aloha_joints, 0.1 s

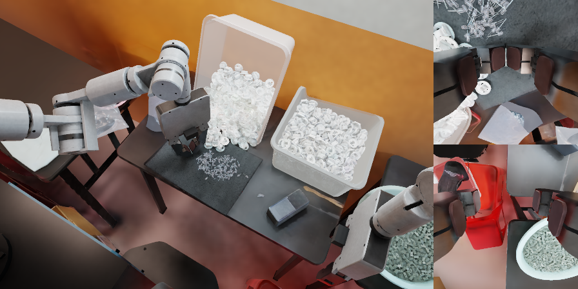R joints 4 32 7 -107 95 98 -43, 364 -436 123, 1 0 -100, 100 -1 1, 101. L joints -136 -107 145 -78 -31 115 56, 503 96 22, 1 -1 -100, -84 55 -1, 12. Camera 75 -252 932, 47 26 -85, 49 -87 0
[-2.369, -1.863, 2.523, -1.363, -0.540, 2.006, 0.973, 0.12, 0.063, 0.552, 0.118, -1.860, 1.650, 1.714, -0.748, 1.00]

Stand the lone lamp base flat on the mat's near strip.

[-2.344, -1.876, 2.506, -1.387, -0.502, 2.035, 0.642, 0.11, 0.063, 0.552, 0.118, -1.860, 1.650, 1.714, -0.748, 1.00]
